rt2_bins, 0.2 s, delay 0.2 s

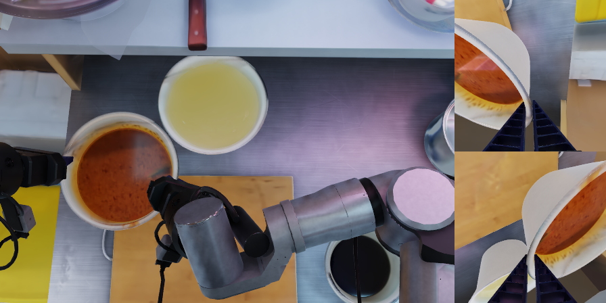R 360 102 147, 42 32 -85, 16 90 41, 12. L 394 305 151, 28 -30 -91, 17 95 -25, 12. Camera 195 -4 973, 26 1 -97, 2 -100 0

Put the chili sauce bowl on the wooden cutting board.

0 146 141 128 128 127 124 255 149 141 128 128 128 126 255
